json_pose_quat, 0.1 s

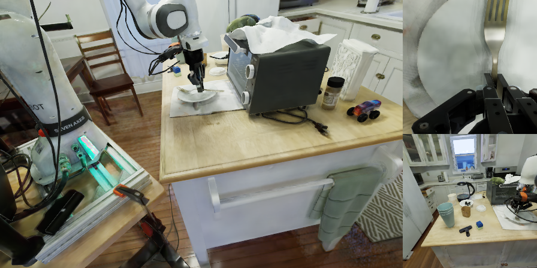R 468 -86 41, 5 -8 -100, 91 42 1, 9. Camera -43 -640 396, 51 59 -62, 69 -71 -11
{"arm": {"position": [0.468, -0.086, 0.041], "rotation": [0.040, 0.540, 0.841, -0.019], "gripper": 0.009}}

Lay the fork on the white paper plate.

{"arm": {"rotation": [0.039, 0.539, 0.841, -0.019], "gripper": 0.027}}
